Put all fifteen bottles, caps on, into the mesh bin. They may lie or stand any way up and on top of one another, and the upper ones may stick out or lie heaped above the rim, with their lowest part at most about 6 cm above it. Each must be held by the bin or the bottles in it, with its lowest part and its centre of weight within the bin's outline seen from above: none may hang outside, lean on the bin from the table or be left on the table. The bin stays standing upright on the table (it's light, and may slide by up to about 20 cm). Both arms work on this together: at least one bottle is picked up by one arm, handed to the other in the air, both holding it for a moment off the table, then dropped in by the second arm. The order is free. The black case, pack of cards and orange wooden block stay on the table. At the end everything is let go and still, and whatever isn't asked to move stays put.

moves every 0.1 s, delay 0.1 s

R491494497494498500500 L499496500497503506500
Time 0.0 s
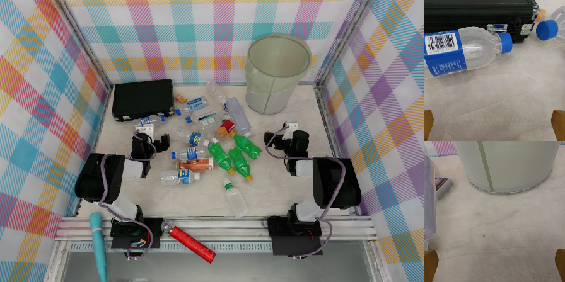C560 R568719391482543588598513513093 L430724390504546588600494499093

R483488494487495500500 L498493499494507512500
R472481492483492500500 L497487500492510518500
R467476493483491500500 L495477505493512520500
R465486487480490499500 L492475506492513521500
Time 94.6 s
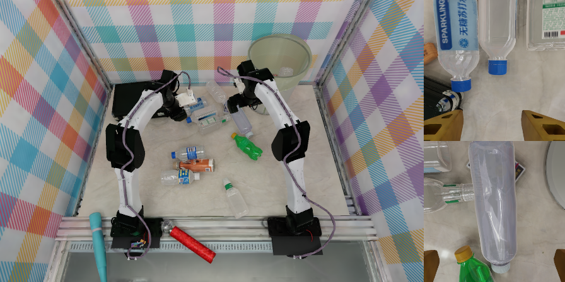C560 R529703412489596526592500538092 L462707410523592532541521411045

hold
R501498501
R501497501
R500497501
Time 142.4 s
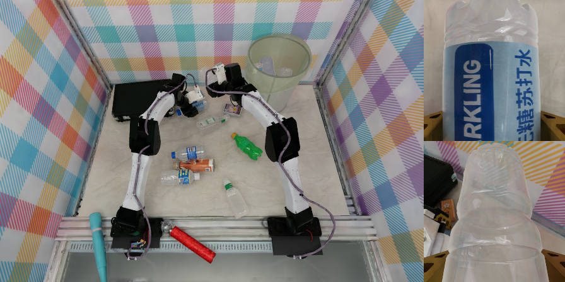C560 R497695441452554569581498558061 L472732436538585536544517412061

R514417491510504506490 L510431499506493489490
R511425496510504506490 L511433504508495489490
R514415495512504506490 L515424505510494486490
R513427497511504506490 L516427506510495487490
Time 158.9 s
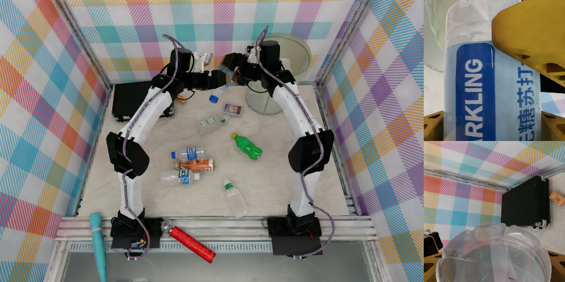C560 R506651421418530549541590513061 L508656408586538535551430450061

L501501497
L501501497
L501501497
L501500497
L501500497
L501500497
L501500498
L501500498
L501500498
L501500498
L501500498
L501500498
L501500498
L500500498
L501500498
L501500498
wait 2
L501499499500500499532
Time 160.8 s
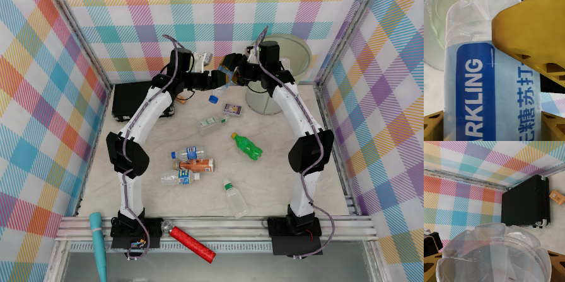C560 R506652421418531549541591512061 L508657408586538535552430451061

L501499499500500499532
L500499500501500500524
L496497509504496500500
R500502498 L494497513505495501500
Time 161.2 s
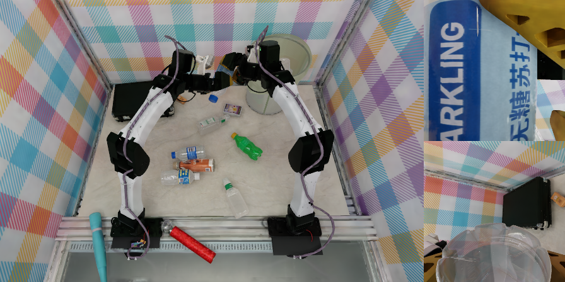C560 R506651421418529549540591513061 L510657404588539528548427452091

R500502498 L494497513505495501500
R500502499 L482492508505495501500
R501502499 L472486502505496500500
R510490500505502500490 L465482495505497500500
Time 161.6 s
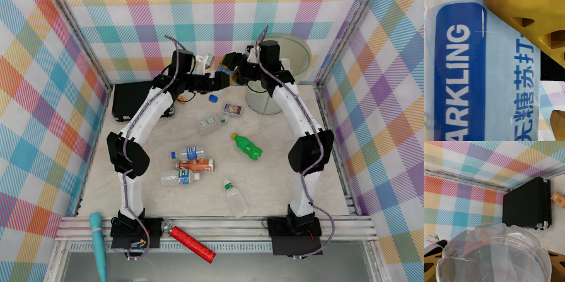C560 R506651421418529549540591513061 L506658405586540531550427454091

R519478501511504500490 L462476491506498500500
R522473501514505501490 L471477488505501500500
R530462503519507501490 L475488483503500503500
R535453505523508500490 L475501481501498506500
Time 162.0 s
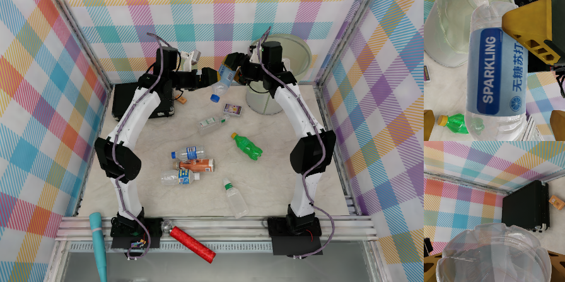C560 R510649422420527553540590515061 L497651404585537536552429452091

R532455506522507499490 L476507482500497507500
R533456508522508498490 L471507484501495507500
R534459509521509497490 L468507486502493508500
R530464507519508497490 L471508488502494507500
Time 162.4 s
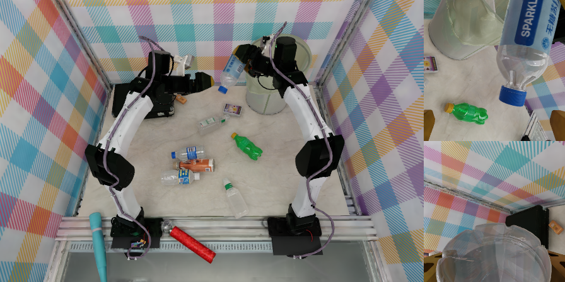C560 R520640425424518563542587526061 L490653398582542538556431455091

R533461508520509497490 L470507488502493508500
R535456508522510496490 L468508487502493508500
R530459506520509496490 L472509489501494507500
R533457507520510495490 L469509488501493508500
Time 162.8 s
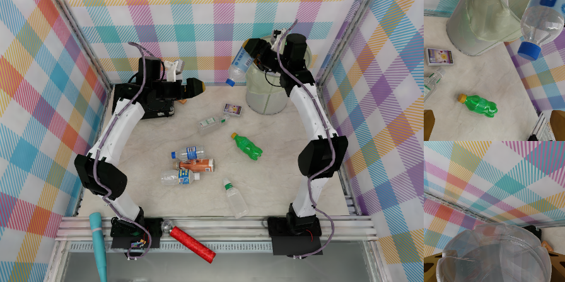C560 R530635430432512572548582532061 L480654393577546545563434459091

R535452508522510495490 L468510486502492508500
R530454506520509495490 L473511488501494508500
R534457509520511494490 L469510487501493508500
R536463513519512492490 L467510487501492509500
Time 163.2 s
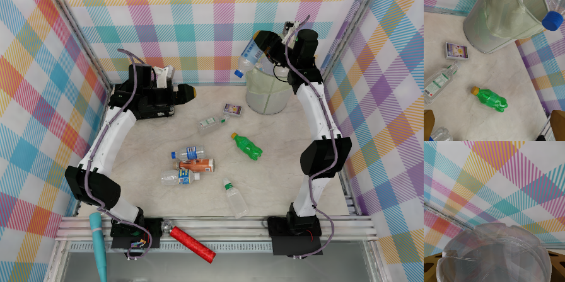C560 R539626432438504579554575538061 L472656390571549550569438463091

R528471511515510493490 L472512488500493508500
R532477516514511491490 L470511486500493508500
R535487522512513489490 L468512485500492509500
R541497528509516487490 L461516482499490510500
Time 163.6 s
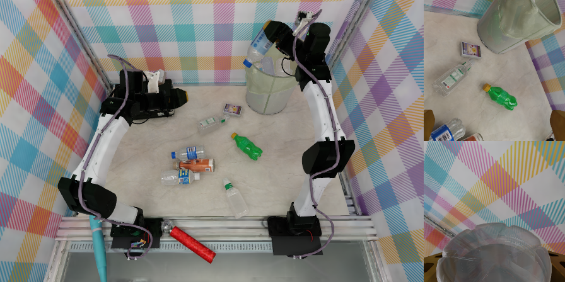C560 R546617434445497584561567542061 L465658386565553555574441468091

R546505530506519485490 L459515481499490511500
R547513528502520483490 L458515480499490511500
R547520525499520482490 L459516480498489511500
R546528524496519481490 L459519480497489511500
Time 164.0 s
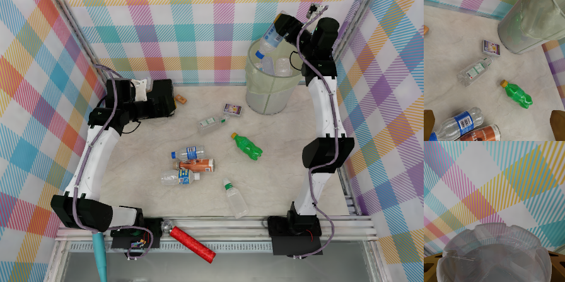C560 R558616441460497592576555535061 L453660380554557562582447477091

R546533523494519480490 L459519480496489511500
R544539523492518480490 L459519480496489512500
R542542522492517479490 L459519479496488512500
R538545521492515480490 L459519478496488513500
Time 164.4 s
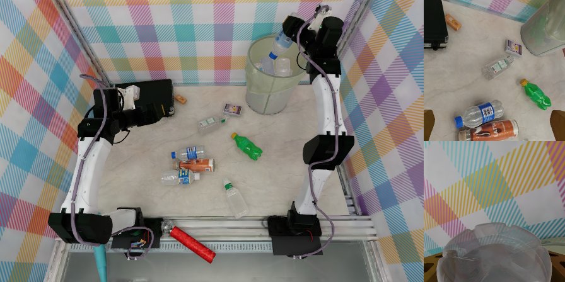C560 R570623446476506597589542519061 L441663375541562567588454488091

R537546521492514480490 L458518477495488513500
R533549521492512482490 L458518478496488515500
R530555521491511483490 L459519478497489516500
R525562521491509484490 L459520478497488517500
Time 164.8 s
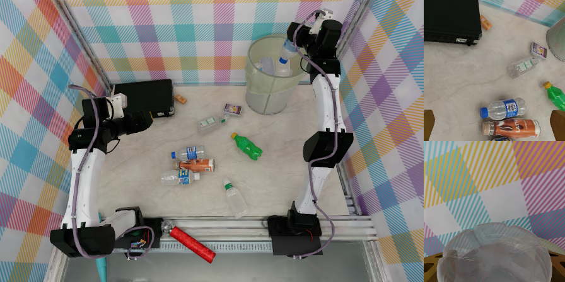C560 R578634451490514598596527506061 L427667368523566571594465502091

R521564522491508485490 L458519478497488517500
R518560523494507486490 L457517479497487516500
R515554523496506487490 L457517479496487515500
R511537517499504490490 L470514484496491512500
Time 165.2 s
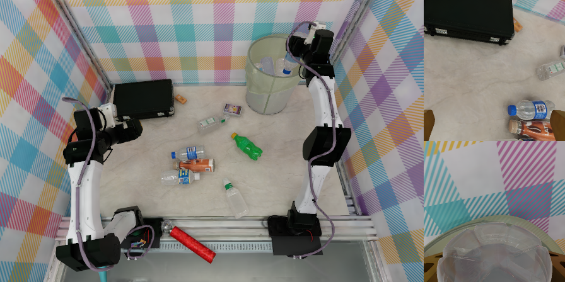C560 R582650455497523597598517499061 L417669362507567574596476514091

R508523513497504488490 L473513485496491511500
R506513509496503486490 L474513486496492510500
R505511508494504484490 L472513485496491509500
R504513506493503487490 L478510489496493507500
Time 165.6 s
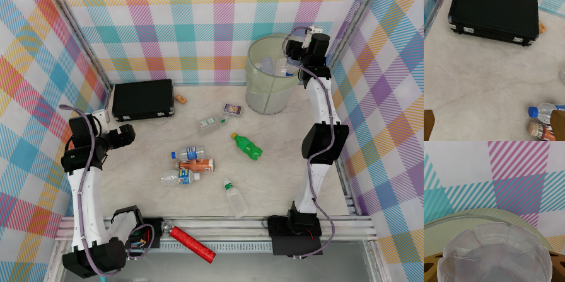C560 R585652457503525597600507495061 L409672359495568573596483523091

R501515504493502491527 L483509491496495507500
R498516504494500495527 L485508492496496506500
R498516504495500496521 L484509491496495506500
R498516505496500497500 L484508491497495506500
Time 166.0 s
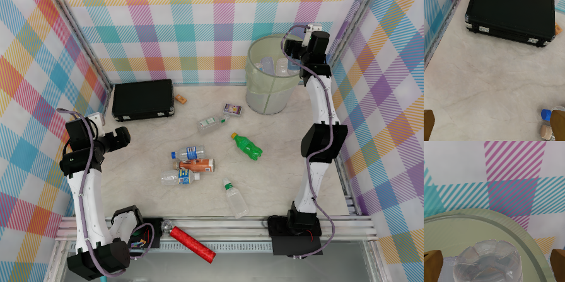C560 R585652457506527596600501494086 L405673357488569571595487529091

R498517505496500497500 L486508491497496506500
R497515504496500498500 L486507492497496505500
R498509502 L486506493497496505500
R499502501 L488506494497496505500
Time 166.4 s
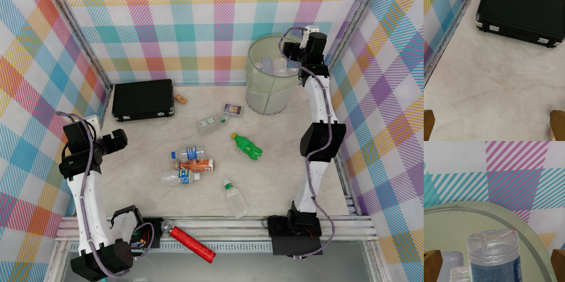C560 R585657458506531595600499494086 L402674355484569570594490532091

R500496500 L491506495497497505500
R501495500 L493505496498498504500
L494504497498499503500
L495503498498499503500
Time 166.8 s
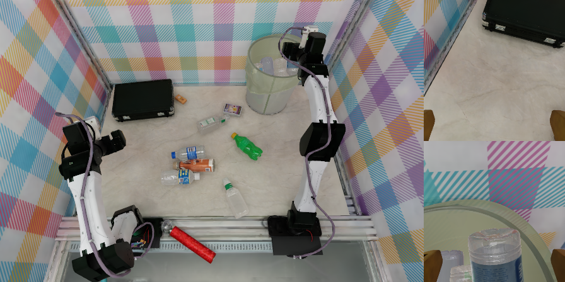C560 R585656458506530595600499494086 L401674354482570569594491534091

L495503498498499503500
L496503499498500503500
L497503499
L498502500
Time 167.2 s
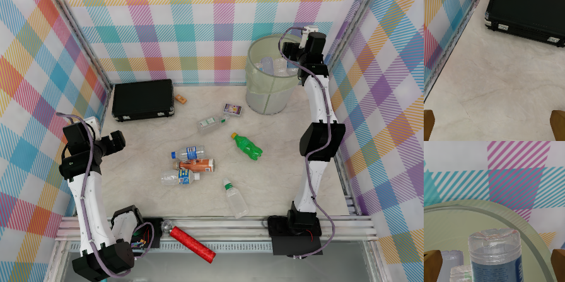C560 R585656458506530595600499494086 L400675354480570569594494534091

hold
hold
hold
R492497488498498499500 L499501500
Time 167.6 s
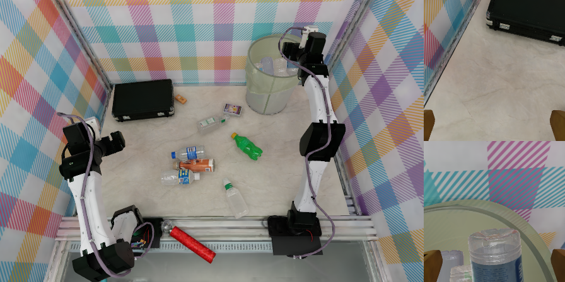C560 R585656458506530595600499494086 L400675354479570568594495534091

R484494476496496498500
R476493466494494497500 L499501500500499500500
R469484456494492497500 L499500500
R468472452497491496500
R469470451497491496500 L499500500
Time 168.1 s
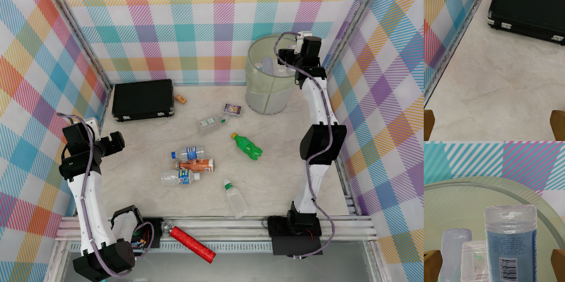C560 R577659450502539592600496499086 L400675353479570568594495534091

R471478452496491496500 L498500500
R471487454494490496500 L498500499500499500500
R471496453492490495500
R471499453492490495500 L499499500501499501500
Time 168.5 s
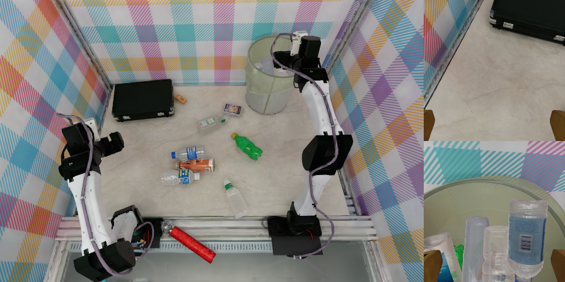C560 R569653439497542591599492507086 L399676353478571567593495535091

R470500452492489495500 L498499500
R470499451493488495500 L498499500
R472501452493488495500 L498498500
R472504452493488495500 L498497500
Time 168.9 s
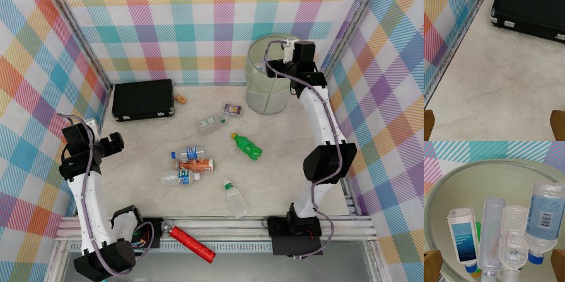C560 R561654427491549587598488517086 L399676353478571567593496536091

R471509453492487496500 L498497500501499501500
R470512453492486496500 L498496500
R471515454491486495500 L498496500
R471517455491485495500 L497496500502499502500
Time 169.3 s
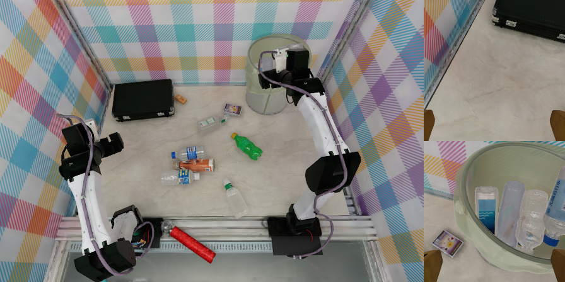C560 R552658416485556581595484528086 L398677353477571566593496537091

R471518455491485495500 L497496500
R472520455491485496500 L497497499
R472520455491485496500 L497496499502499502500
R472520456491484496500 L498496499
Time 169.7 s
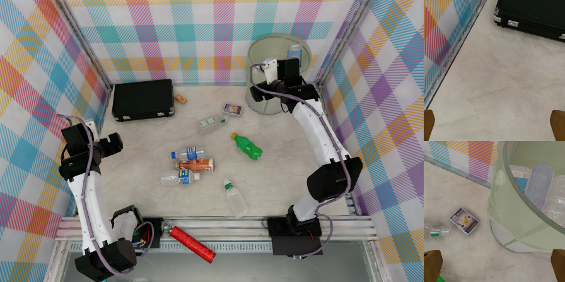C560 R544664406479564574589481541086 L397677352476571566593497537091

R472520456491484496500 L498495500
R473521456491483496500 L498495500502499502500
R473522456491483495500 L498495500
R474522456490483495500 L498496499
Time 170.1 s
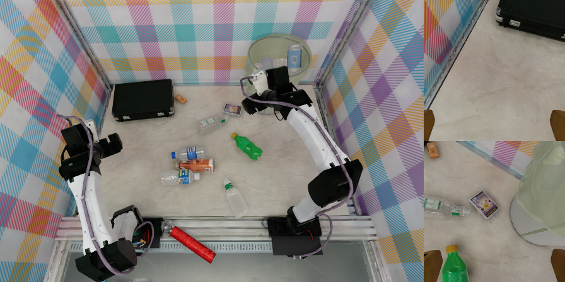C560 R534672396473572564580480557087 L397677352475571566592497538091

R474522456490483495500 L498496499
R475523455490482495500 L498496499502499501500
R475524454489482495500 L498497500
R475523454489482495500 L498497500501499501500
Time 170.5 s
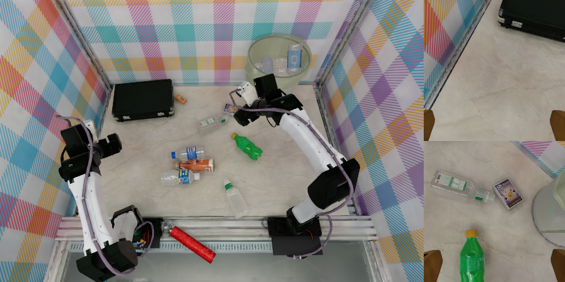C560 R525679387469579553569480570087 L396677352474571566592498539091

R475523455489482495500 L497497500
R476526455489481494500 L497498499
R477529455487481493500 L497498499501498502500
R477532455486481493500 L498498500
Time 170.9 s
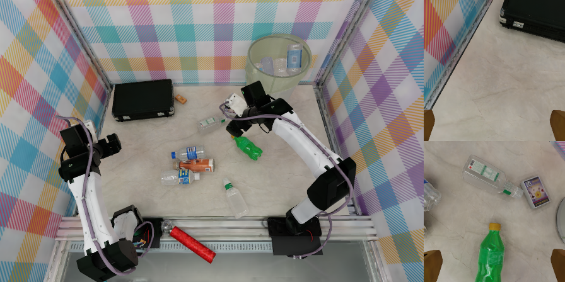C560 R517682378466583544556480580087 L395677351473571565592498540091

R477534456486481492500 L498498500
R477536457485481491500 L497496499
R477535457485481491500 L498497499
R478534457485481490500 L499497500
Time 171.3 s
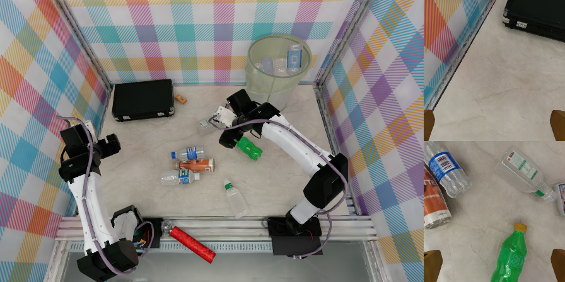C560 R507692368467590528537485592087 L395677351472570565591499541091

R487522466488486494500 L499498500
R488516469489487495500 L499498500501500501500
R489512472491488496500
R487513472490487495500 L500499500
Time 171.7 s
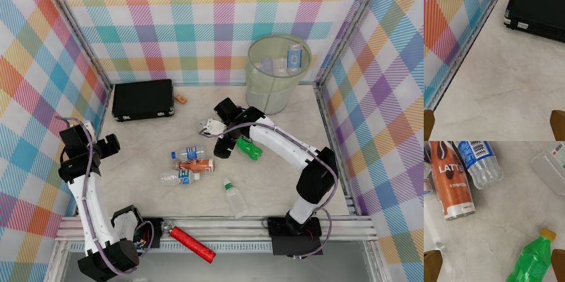C560 R502697362470593519525488596087 L394677351471570565591500541091

R491512473491489496500
R495511476491491496500
R497509478491492496500 L499499500
R496509478491493496500
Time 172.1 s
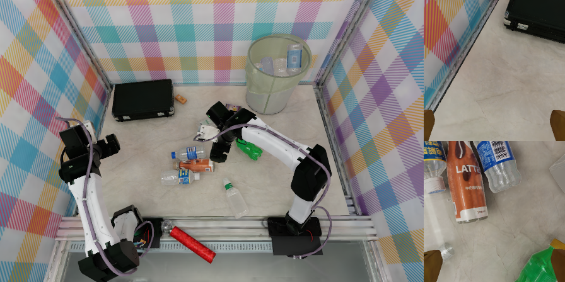C560 R499700359472595515518490598087 L394676351471570566591500541091

R497510478491493496500 L499500500500499500500
R498509479491493496500
R499508480491494497500
R499508480491494497500
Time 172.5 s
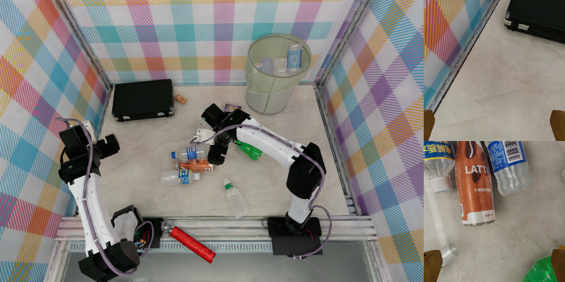C560 R497702357474596511513492599087 L394676351471569566591500541091

R500508479491494497500
R501506480491495497500
R502504482492496498500
R504502484493497498500
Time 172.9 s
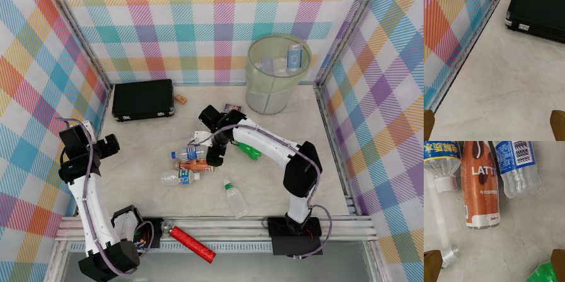C560 R496704356476597509510494599087 L394676351470569565591500541091

R504502484493498498500
R504502484493498499500
R504502484493498499500
R504502486494498499500
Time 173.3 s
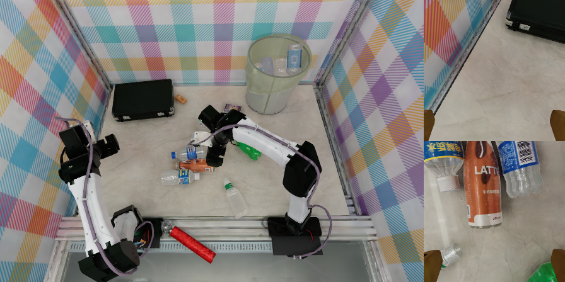C560 R496704355476597506510496599087 L394676351470569565591501541091

R503502490496498499500
R503502493
R502501496
R502501498
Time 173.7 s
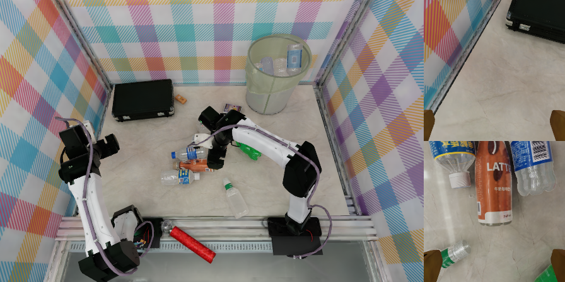C560 R496704352476597502508499600087 L394676351470569565591500542091

R502501499
R502501499
R502501499
hold
hold
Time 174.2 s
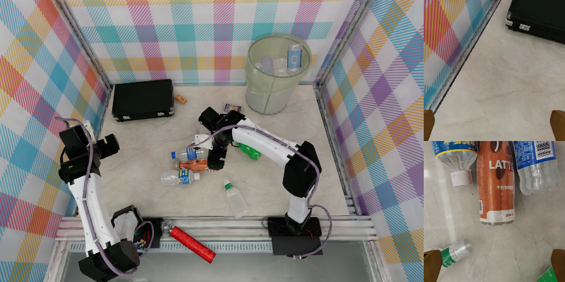C560 R497705352477597502508500600087 L394676351470569565591500542091

R500498501
R500498501
R500498501
R500498501
R499497501
R499497502
R499497501
R499497502
R499497501
R496509501
R493520502
R491531501
R488536504
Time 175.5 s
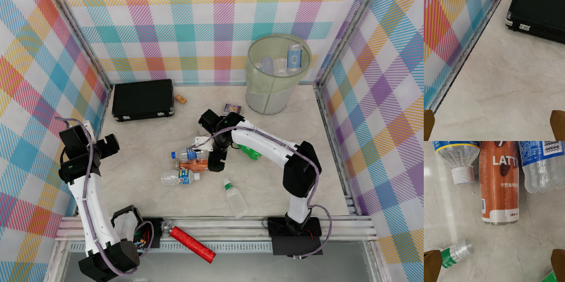C560 R497709350478598500507501600087 L394676351470569565591500542091

R486538507
R485541508
R486543508500501501500
R487543508
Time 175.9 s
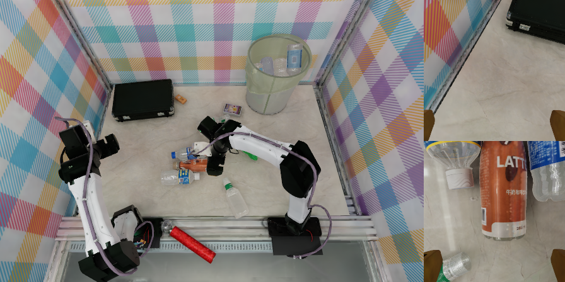C560 R495717350477597501505500600087 L394676351470569565591500542091

R489539507
R490529506
R491526504
R492525503
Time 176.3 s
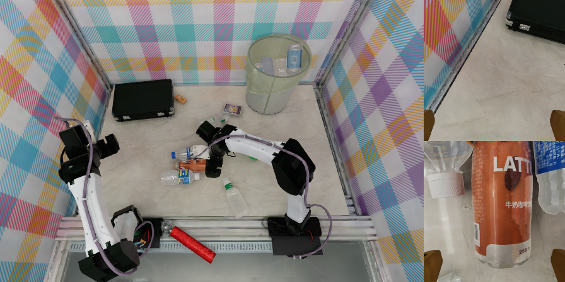C560 R493723352475597502505499600087 L394676351470570565591500542091

R494527502499501499500
R496528502498501498500
R496528502498502498500
R496527502498502498500
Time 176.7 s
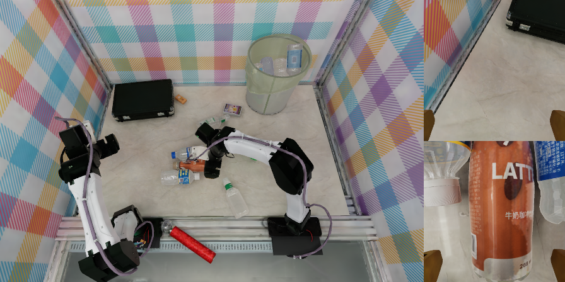C560 R492726352475597502504499600087 L394676351470570565591500542091

R496527501498501498500
R497524501498501498500
R498522501498502498476
R499520501498502498476
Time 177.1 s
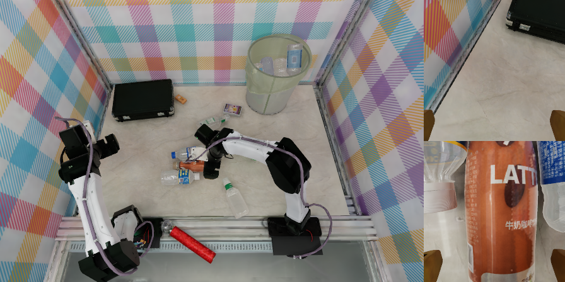C560 R491728352475597502504498600070 L394676351470570565591500542091

R499519500498502498488
R499519500498502498500
R500519500498502498500
R500516500498502498500
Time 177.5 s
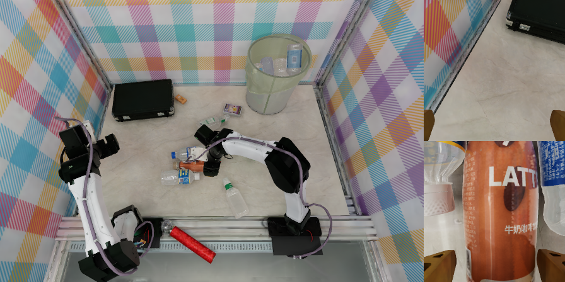C560 R491731352476597502504499600063 L394676351470570565591500542091

R500509500499502499468
R499502501500501500468
R499499501500501500478
R500499501500500500478
